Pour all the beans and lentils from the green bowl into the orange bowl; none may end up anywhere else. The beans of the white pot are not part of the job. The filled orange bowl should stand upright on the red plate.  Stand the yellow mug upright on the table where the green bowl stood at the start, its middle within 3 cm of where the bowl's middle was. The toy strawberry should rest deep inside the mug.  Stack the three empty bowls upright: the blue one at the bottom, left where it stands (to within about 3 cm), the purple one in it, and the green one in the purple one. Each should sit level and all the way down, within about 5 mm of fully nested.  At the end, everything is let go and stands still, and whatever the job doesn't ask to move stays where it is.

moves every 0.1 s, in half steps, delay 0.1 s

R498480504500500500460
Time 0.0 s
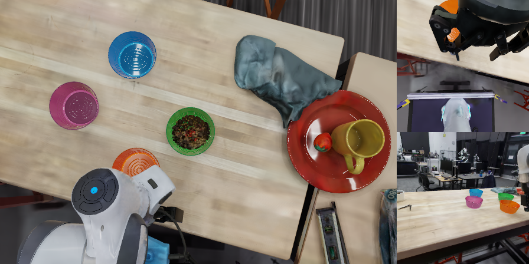C588 R473697204513594470401515507089e454592113

R497460508500500500460
R484434533504500504460
R474414552505500508460
R452414590511502515466
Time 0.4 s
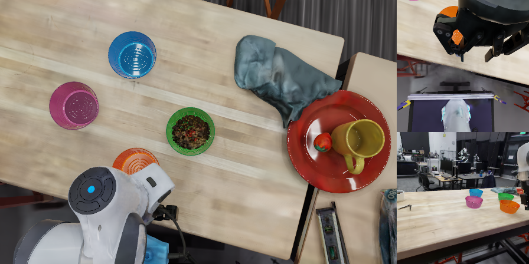C588 R473694207513595472401515507061e454591114

R437422619514502521475
R426444644516502527485
R423464660516502529495
R423484674518502531500
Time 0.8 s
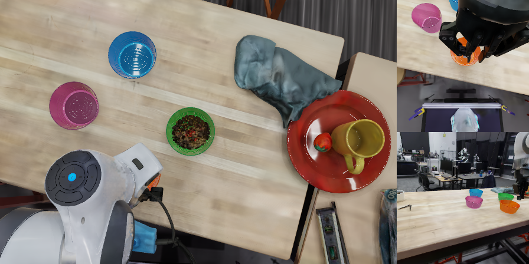C588 R464683222504598482401505509031e455590119

R423496680518502531500
R425502684520502531500
R425502684520500529500
R430500674520500527500
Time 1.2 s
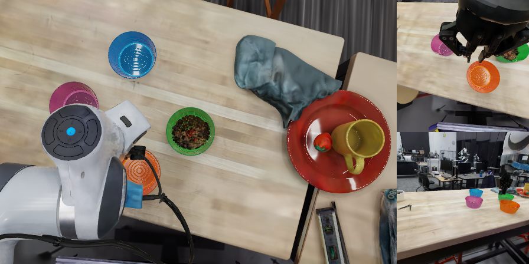C588 R453682246489599493401490511031e457589134

R434500661518500523500
R448498634511500517500
R458496609507498512500
R471494574505498508500
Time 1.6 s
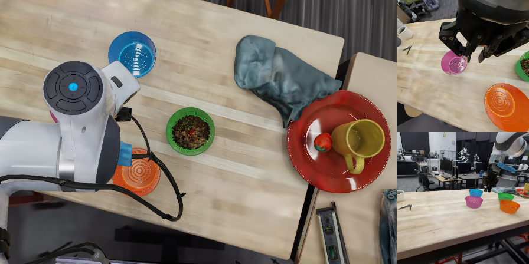C588 R444683267480598501403480511031e457590149

R482494549502498506500
R488492529
R493492519
R493490513
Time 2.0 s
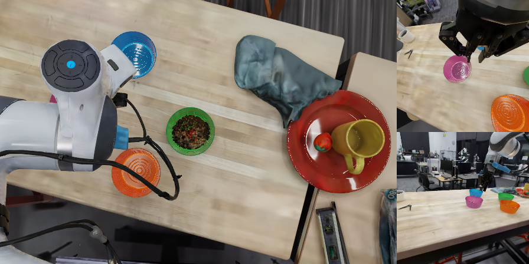C588 R442683273478598502403478510031e457591155

R493492511
R495494508
R496498506
hold
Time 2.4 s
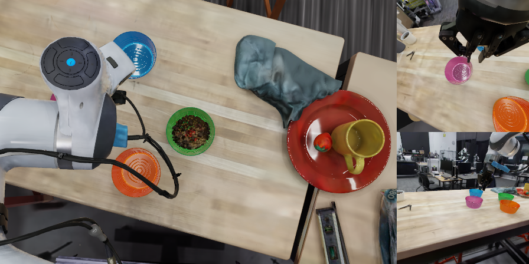C588 R441682274477597503403477510031e457592156

hold
hold
R502498496
R502498496
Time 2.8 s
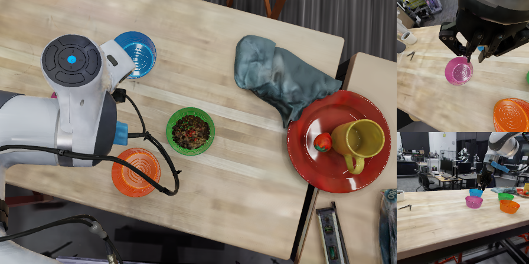C588 R441682275477597503403477509031e457592157

R502498496
R502498494
R502498496
R502498496
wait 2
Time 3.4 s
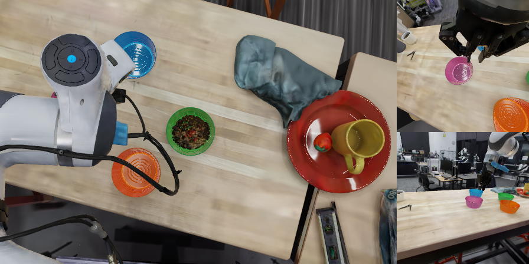C588 R441682275477597502403477509031e457592157

hold
R499520492
R495540488
R489568485
R485590487
R482590497
R482582501
